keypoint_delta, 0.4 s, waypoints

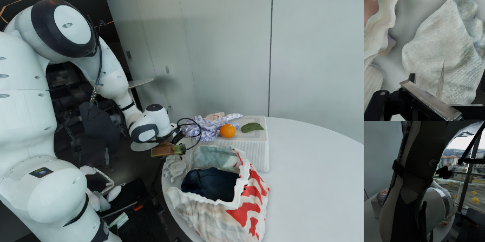R -149 504 653, 1 98 20, -100 0 5, 88. Camera 557, -8 40 91, 98 20 0

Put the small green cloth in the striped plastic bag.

R500347501501499500501499500
